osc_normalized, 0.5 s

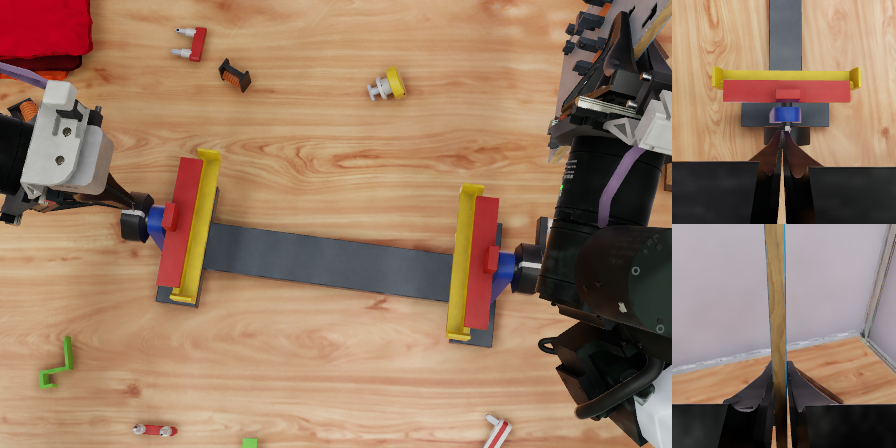R 402 -204 295, 94 -25 23, -25 -97 -4, 8. L 320 187 152, -11 -80 -59, -99 14 0, 0. Camera 148 -1 755, 24 0 -97, 0 -100 0

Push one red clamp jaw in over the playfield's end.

[-0.045, 0.352, 0.056, -0.545, 0.083, 0.083, 1.00, 0.000, 0.000, 0.000, 0.000, 0.000, 0.000, 1.00]
